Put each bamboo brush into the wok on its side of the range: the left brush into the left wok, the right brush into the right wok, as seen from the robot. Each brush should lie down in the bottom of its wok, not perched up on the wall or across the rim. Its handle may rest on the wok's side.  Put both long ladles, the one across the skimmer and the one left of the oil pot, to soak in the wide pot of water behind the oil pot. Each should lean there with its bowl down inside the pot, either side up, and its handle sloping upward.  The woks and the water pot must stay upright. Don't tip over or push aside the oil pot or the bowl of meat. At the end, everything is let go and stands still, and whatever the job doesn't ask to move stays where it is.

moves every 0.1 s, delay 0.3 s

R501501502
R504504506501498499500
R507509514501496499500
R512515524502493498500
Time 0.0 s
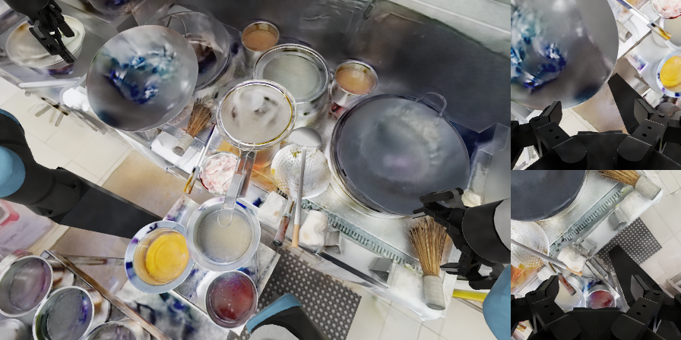C568 R579612263499600502530502405085 L387611378500600500531500405085

R515523535503490497500
R517532545503487496500
R518540555504484495500
R517547564505481495500
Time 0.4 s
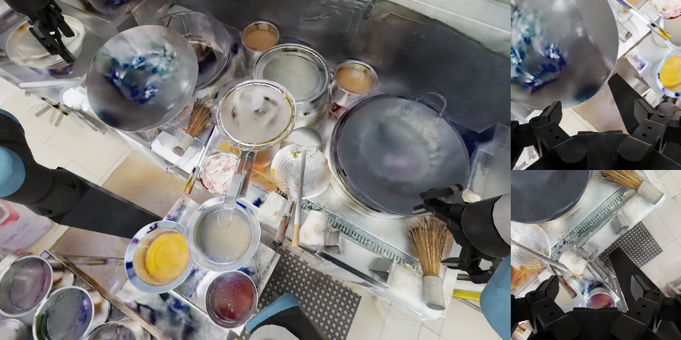C568 R581613266500600503533503406085 L387611378500600500531500405085

R513555571506479494500
R508562577506477494500
R501568580507475493500
R493574582507474493500
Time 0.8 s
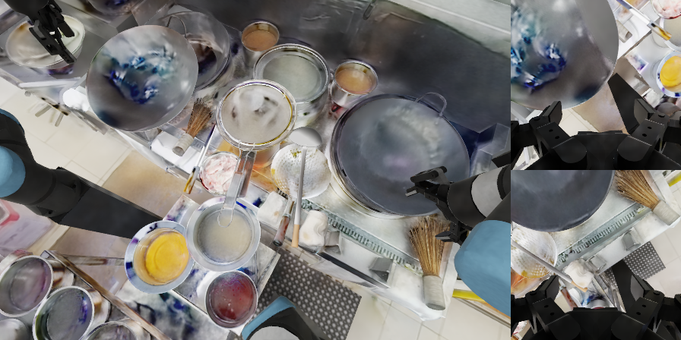C568 R585621278504600507544504410085 L387611378500600500531500405085

R484578582508473492500
R475582580508472492500
R465584577508472492500
R457585571508472492500
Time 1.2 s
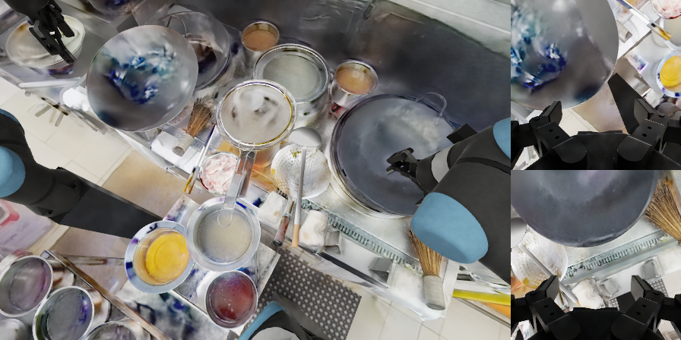C568 R587636297508599514561506421085 L387611378500600500531500405085

R449585564508472492500
R443584556508473493500
R439581548508473493500
R436577539508475493500
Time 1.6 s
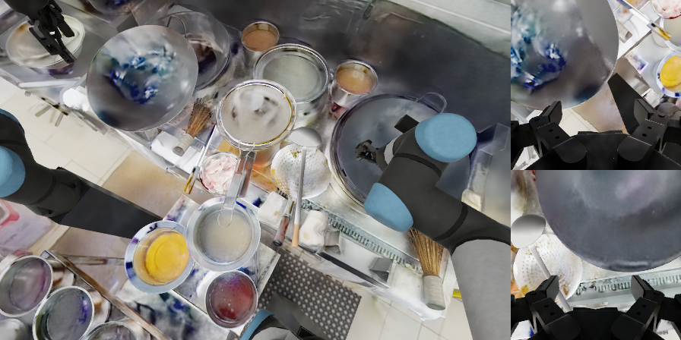C568 R582653314511597522576506436085 L387611378500600500531500405085

R436571531508476494500
R437565523507478494500
R441558516506480495500
R446551510506482496500
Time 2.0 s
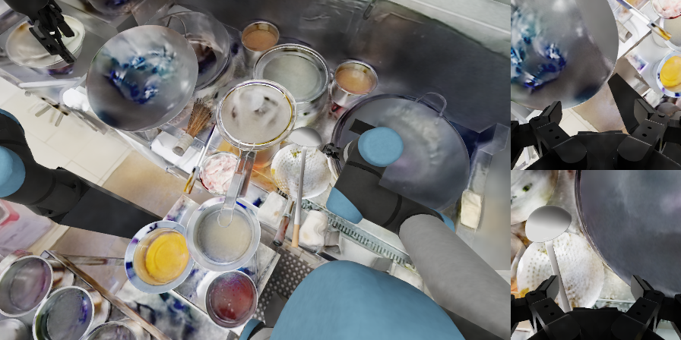C568 R568674329511594532590504457085 L387611378500600500531500405085

R453543506505485496500
R461534502504488497500
R471525500502491498500
R481517498501494499500
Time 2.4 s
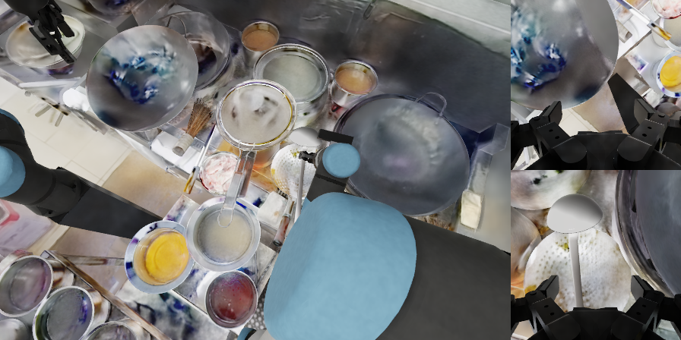C568 R554688335509591540596502473085 L387611378500600500531500405085

R488511498500497500500
R493507497
R496505497
R497504497
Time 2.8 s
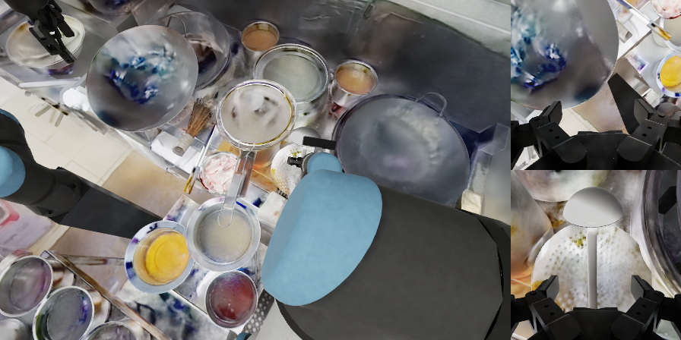C568 R547694336508590543598500481085 L387611378500600500531500405085

R497503497
R498503498
R498502498
hold
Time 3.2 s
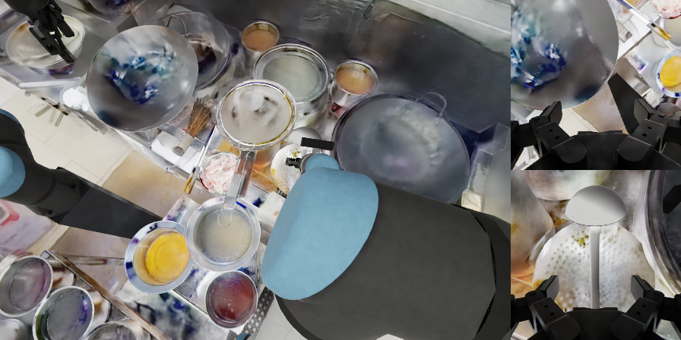C568 R546695336508590543598500482085 L387611378500600500531500405085

hold
hold
hold
hold
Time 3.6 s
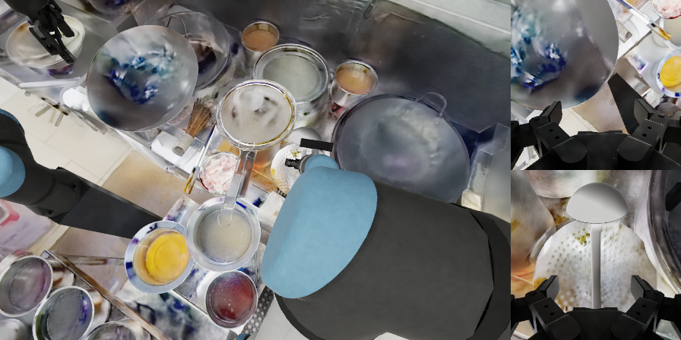C568 R546695335507590543598501482085 L387611378500600500531500405085

R501505503500500500472
R502511504500500500472
R502516506500500500472
R503520507501500499473
R503522508501499499488
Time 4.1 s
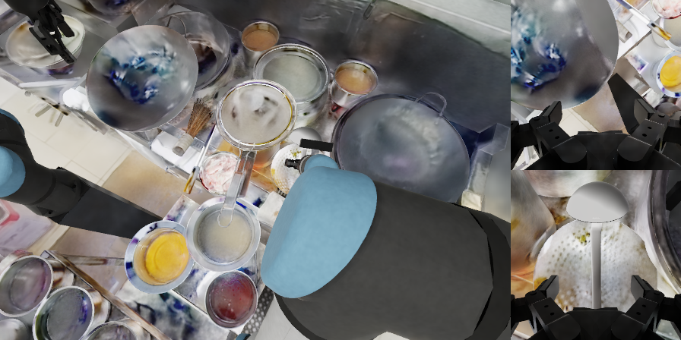C568 R545696335507590542598501482084 L387611378500600500531500405085

R503522508
R503518507
R503517507500500500481
R502516507500500500481
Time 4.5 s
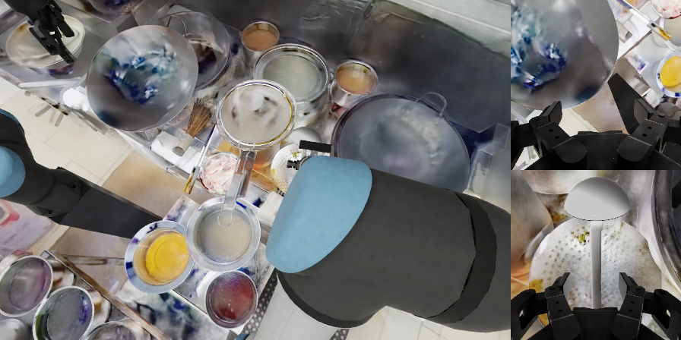C568 R546700336507590543598501482057 L387611378500600500531500405085

R502515507500500500481
R502515506500500500482
R502514506
R502512506
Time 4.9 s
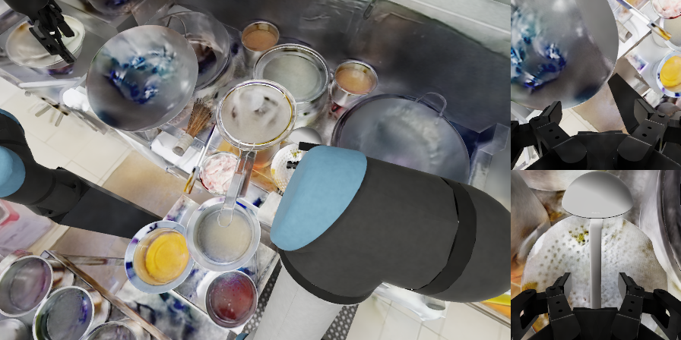C568 R546704337507590543598500482056 L387611378500600500531500405085

R502509505
R502508504
R501508504
R501508504
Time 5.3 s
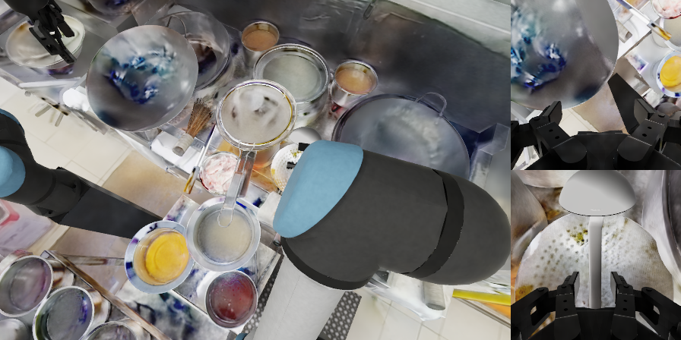C568 R547708338507590542598500482038 L387611378500600500531500405085

R501507504
R501507504
R501506504
R501505504
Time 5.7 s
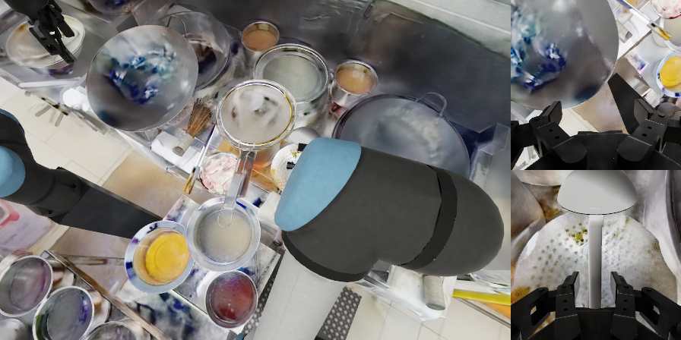C568 R547711339507590542598500482038 L387611378500600500531500405085

R501505503
R501504503
R501504503
R501504503
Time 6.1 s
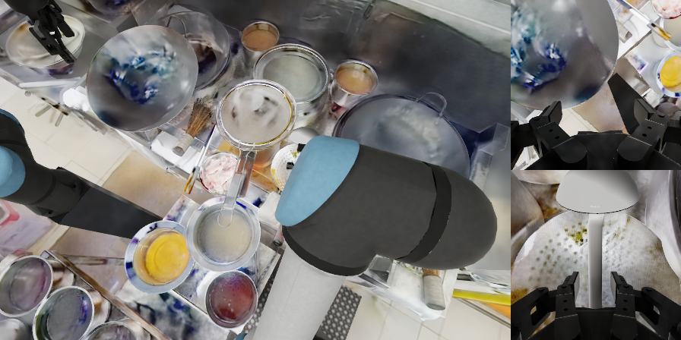C568 R547712340507590542598500482038 L387611378500600500531500405085

R501503503
R501503503
R501503503
R501503503
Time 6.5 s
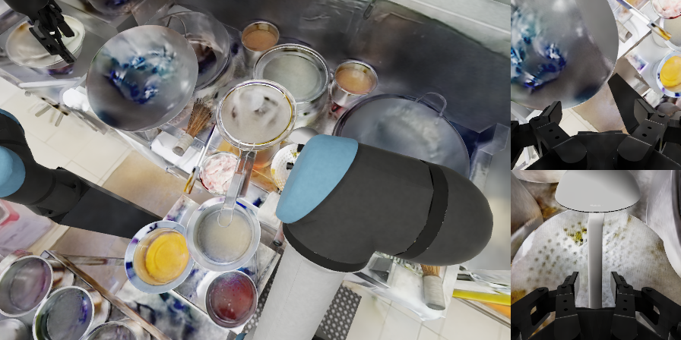C568 R547713340507590542598500482038 L387611378500600500531500405085

R501503503
R501503503
R501503503
R501502502
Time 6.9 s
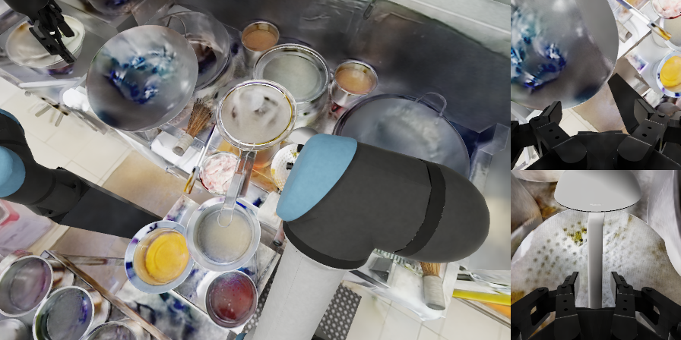C568 R547714340507590542598501482038 L387611378500600500531500405085

R501502502
R501501502
R501501502
R501500502501500499462
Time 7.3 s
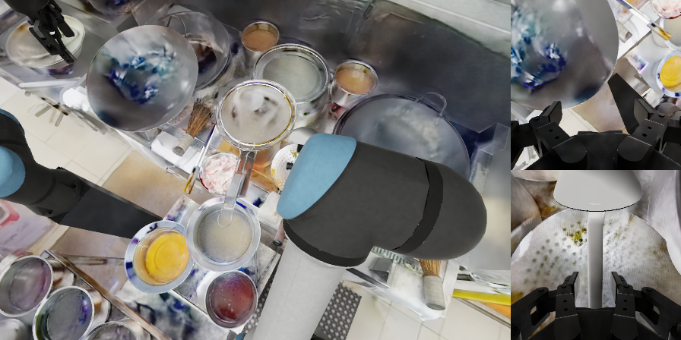C568 R547715341507590542598501482038 L387611378500600500531500405085

R501500502501500499462
R501500501501500500462
R501500501501500500463
R501500500500500500478
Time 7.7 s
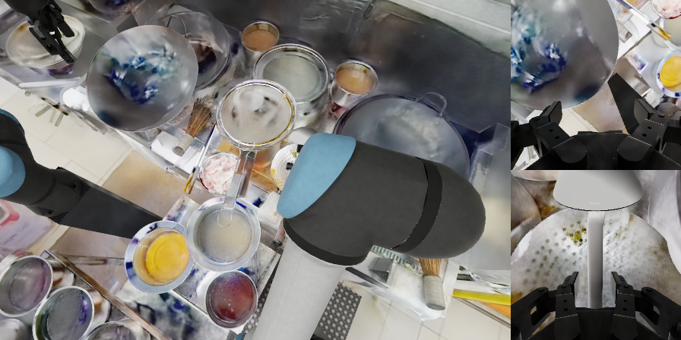C568 R547716341507590542598500482037 L387611378500600500531500405085

R501500500500500500483
R501500500500500500483
R501500500500500500483
R499491499
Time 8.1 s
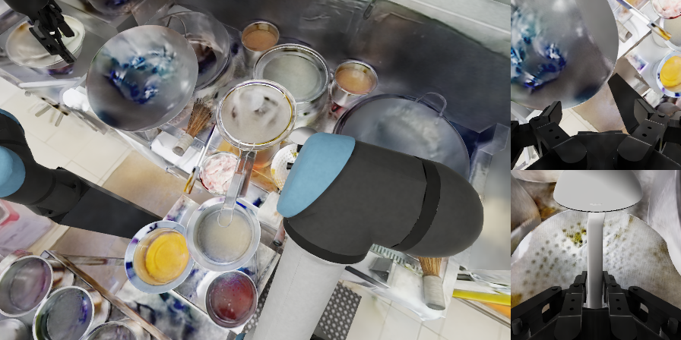C568 R547716341507590543598500482017 L387611378500600500531500405085

R498482498499502500490
R498463498
R499446498498503500490
R505429502
R510418506
R518411511499499500490
R516430509
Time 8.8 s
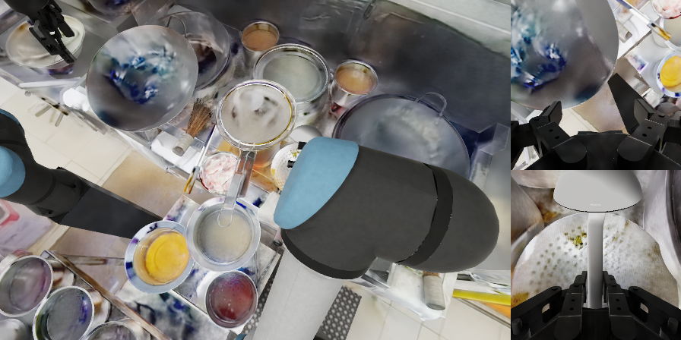C568 R547711341508590542598500481017 L387611378500600500531500405085

R521428512500496500490
R526427516501494500490
R532422520502492500490
R527436517502494499490
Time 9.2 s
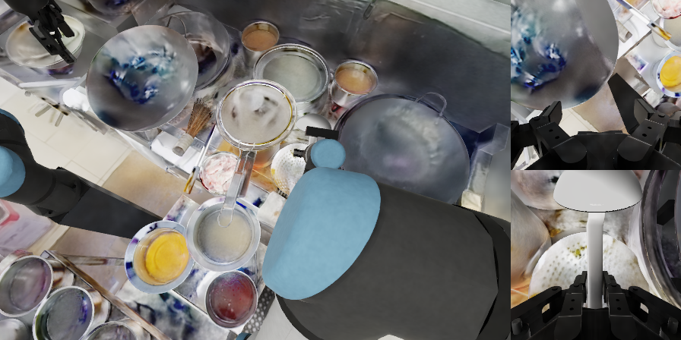C568 R550691343508591541598500481017 L387611378500600500531500405085

R531434519503492499490
R534432520503491499490
R528445516503493500490
R521459512502495500490
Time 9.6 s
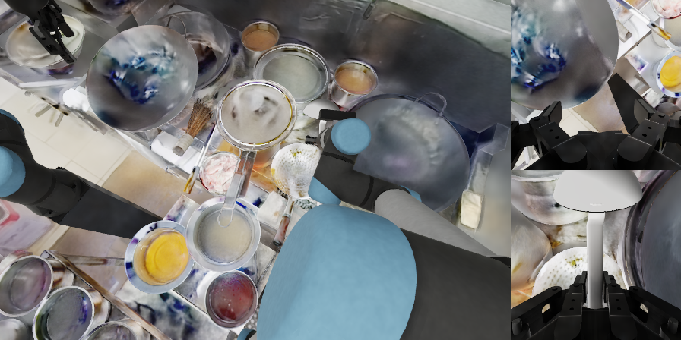C568 R557675346506591542599500486017 L387611378500600500531500405085

R512473507502497500490
R506484504
R503490502
R501493501
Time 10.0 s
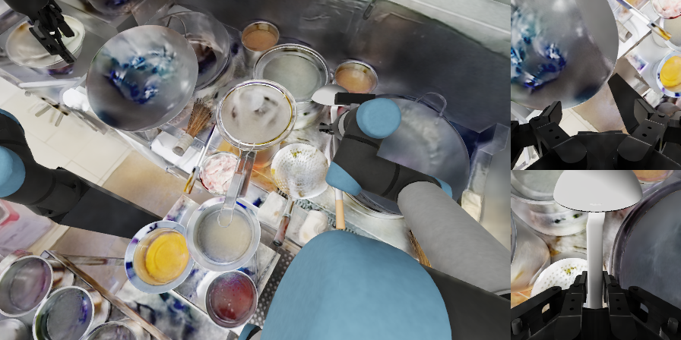C568 R564663350503590543600500492017 L387611378500600500531500405085

R500495501
R500497501
hold
hold
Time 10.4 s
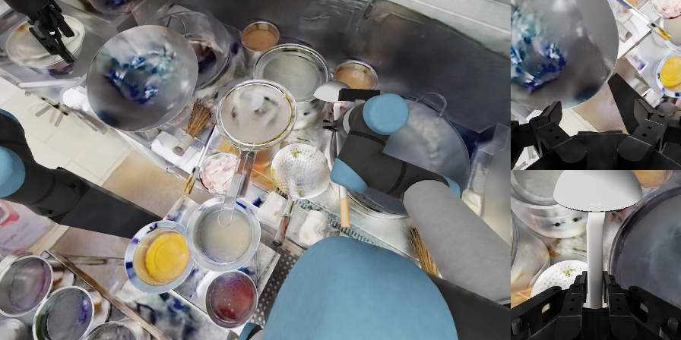C568 R565660351503590544600500493017 L387611378500600500531500405085

hold
hold
R499501504499499500490
R498503517498496501490
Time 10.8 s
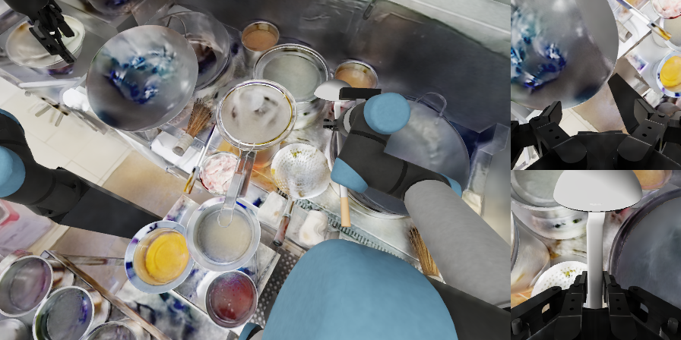C568 R565659351503589545600500493017 L387611378500600500531500405085

R495507536497491502490
R491512558496485503490
R485517577495479504490
R479523592494475506490
R473528601494471507490
R466533603494470508490
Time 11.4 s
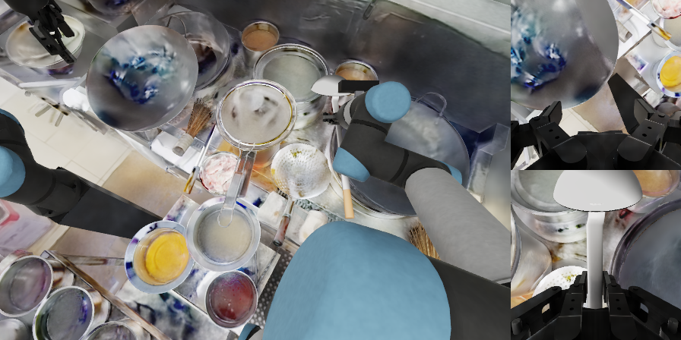C568 R564660358499590543600501499017 L387611378500600500531500405085

R461536599495469508490
R458538590496471508490
R458537577497473507490
R462534561497478507490
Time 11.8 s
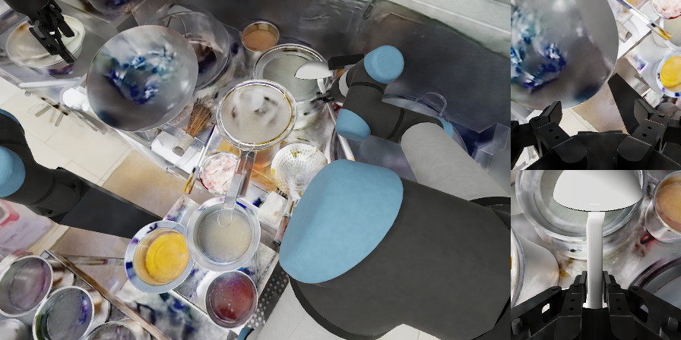C568 R559665382486592538598507521017 L387611378500600500531500405085

R469528543498483505490
R479520527498489504490
R486514514499493502490
R492510507499496501490
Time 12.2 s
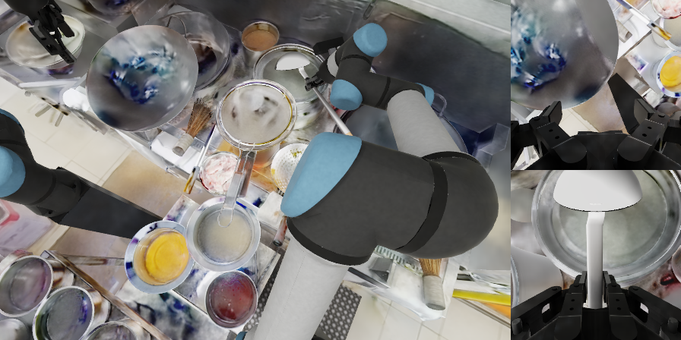C568 R550672402473591531590513542017 L387611378500600500531500405085

R495508502
R496507500
R497506500
R497505499
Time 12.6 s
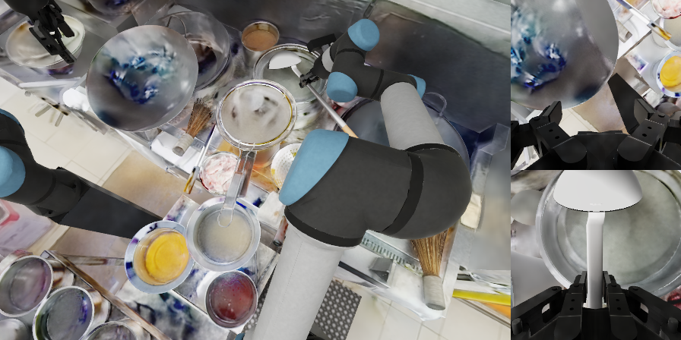C568 R547675407469591528586515548017 L387611378500600500531500405085

R498504499
R499502499
hold
hold
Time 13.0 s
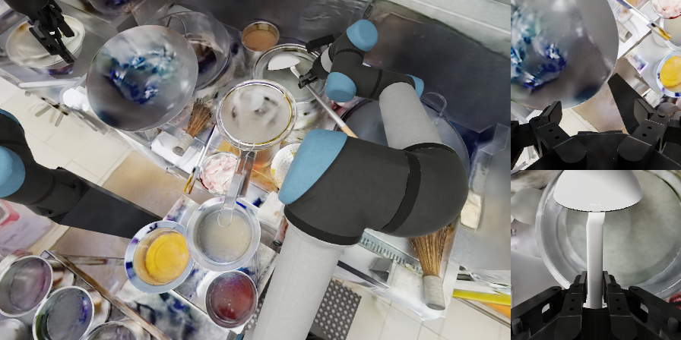C568 R546676407468591528586515549017 L387611378500600500531500405085

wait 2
R499505501498500499490
R498511501496500498490
R497517502494499497490
R496521503493499496490
R496522503492498496490
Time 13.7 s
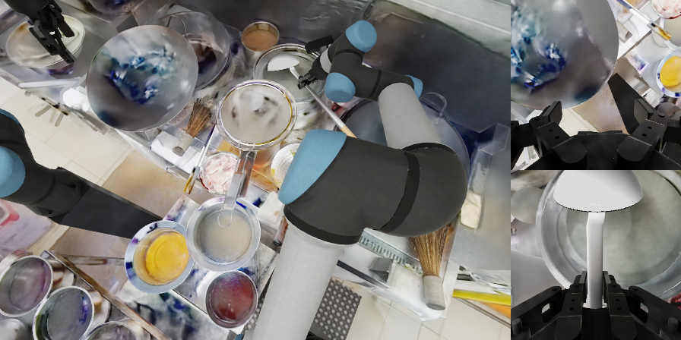C568 R546677407468591527586515549017 L387611378500600500531500405085

R496521503493498496490
R496519503493498496490
R496518503494498496490
R497516503494498496490
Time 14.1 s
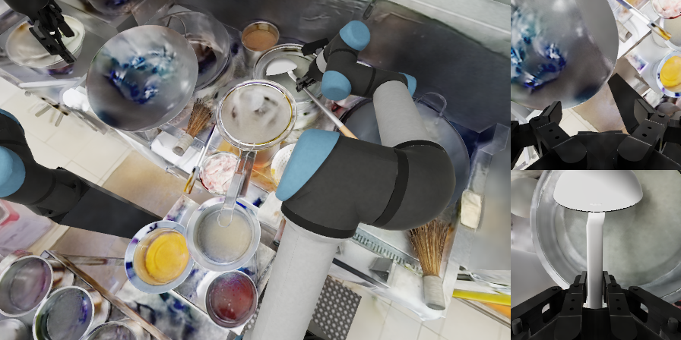C568 R545681407470593522586516549017 L387611378500600500531500405085

R497515502495498496490
R498514502495499497490
R498513502496499497490
R498510502497499498490
